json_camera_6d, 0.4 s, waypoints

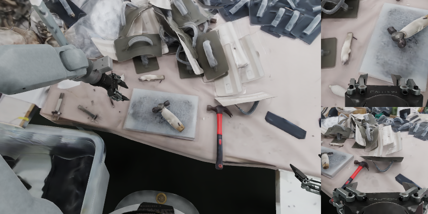R 442 161 642, -25 -48 84, 96 -26 13, 101. L -141 -57 881, 44 27 86, 14 92 -36, 56. Camera 870, 0 -42 -91
{"right": {"position": [0.442, 0.161, 0.642], "rotation": [-0.153, -0.838, -0.524, 0.956, -0.259, 0.135], "gripper": 0.101}, "left": {"position": [-0.141, -0.057, 0.881], "rotation": [0.885, -0.283, -0.369, 0.144, 0.921, -0.361], "gripper": 0.056}}

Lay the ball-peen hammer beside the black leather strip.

{"right": {"position": [0.442, 0.161, 0.642], "rotation": [-0.153, -0.838, -0.524, 0.956, -0.259, 0.135], "gripper": 0.101}, "left": {"position": [-0.312, -0.066, 0.895], "rotation": [0.571, -0.793, -0.215, 0.757, 0.609, -0.237], "gripper": 0.056}}
